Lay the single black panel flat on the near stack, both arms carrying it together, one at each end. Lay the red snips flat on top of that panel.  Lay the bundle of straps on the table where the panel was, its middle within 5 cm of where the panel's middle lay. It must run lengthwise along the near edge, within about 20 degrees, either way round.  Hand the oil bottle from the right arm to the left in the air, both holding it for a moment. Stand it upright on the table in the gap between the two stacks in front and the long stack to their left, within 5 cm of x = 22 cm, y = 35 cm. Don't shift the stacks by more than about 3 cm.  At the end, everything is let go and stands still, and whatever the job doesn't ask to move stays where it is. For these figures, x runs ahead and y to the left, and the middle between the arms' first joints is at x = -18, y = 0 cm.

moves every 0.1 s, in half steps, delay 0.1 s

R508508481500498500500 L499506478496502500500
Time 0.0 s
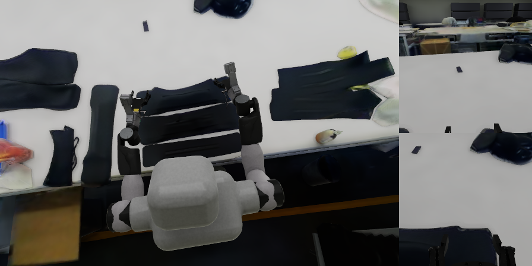C574 R528748397475554580595500530070e562744272 L424754381503527596600498497071e427746236

R519516462498496500500 L495512457494504501500
R538532430498494498490 L487522422488504503490
R549540407498490498490 L484530395481506504490
R559552388494490497486 L484534377481508504486
R562552382494490497491 L483534371479508504491
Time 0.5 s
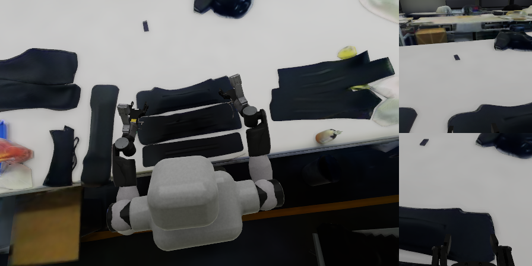C574 R535753382469555578593500536060e571744257 L422758364507537593600499493060e424743222

R562554380494488497488 L481538367477508505488
R562556380495488495491 L481536369479510506492
R560558380495490495488 L485540367479508504489
R557558376492492497492 L485540367481506504493
R551558373492494497492 L493542368484506502492
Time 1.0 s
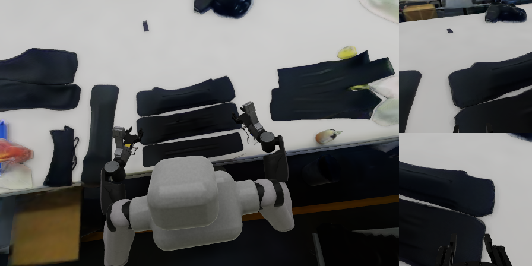C574 R548764354462556573589500546043e583734226 L418766331513552584599500485042e420729195

R543558372494494497500 L497546369486504502500
R532556379494498497500 L504548378492502501500
R528554384 L509548386494500501500
R516538413 L508540414494500501500
R513530439 L505528440
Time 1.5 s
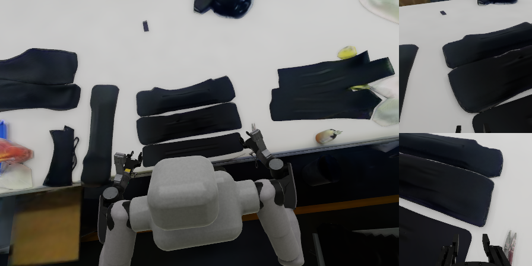C574 R556776326460558571587499550037e581717202 L419776303515558580598501482037e426710176

R507516471 L501514472
R505508489 L499508488
hold
hold
R500510502502510502500 L504510504502490500500
R497518506506518503500 L507518511506482499500
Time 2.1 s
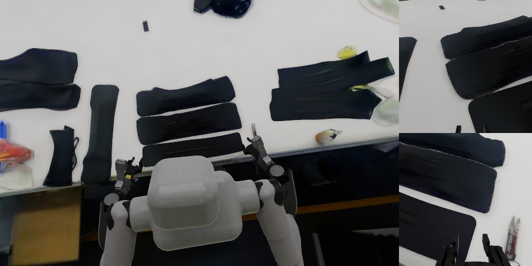C574 R558779321461558571588500548037e577714197 L419779297513559580599501483037e429706173

R491524509507526505500 L514522518508476497500
R489526511507532505500 L514526522508470499500
R485528510507532505500 L517528524510470497500
R485528510509532505500e472510499 L519528524510472497500
R489528509507524505500e504506504 L514528518506480497500e510524515
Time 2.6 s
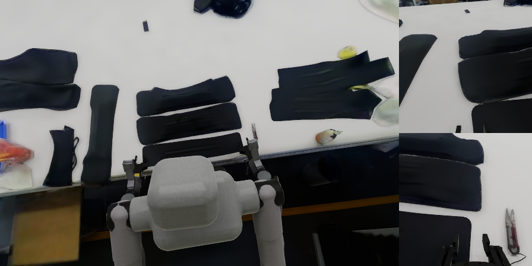C574 R557784324481552583597498524037e565717195 L421785302493552585600501507037e441713175

R486530500502510504500 L511526511504488496500e484518512
R494526501 L505524505
R498524502 L504524502
R498514502500502500463e527502509 L500512502500500500463
R498504502500502500463e527498507 L500504502500500500463e484502502
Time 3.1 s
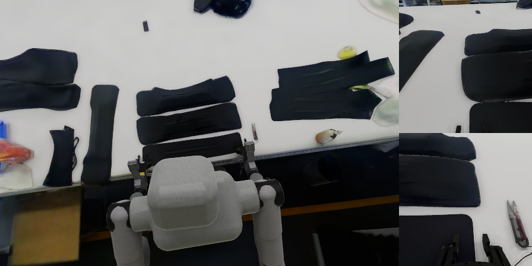C574 R556790324487550586599500515031e565719196 L423790304487550586599500515030e442717178

R496504498500498500476 L500504500500500500477e484500500
R500504498500498500492 L502502500500500500492
R500504498498500500492 L502502500500500500492
R500500500500500500492 L502502500500500500492
hold
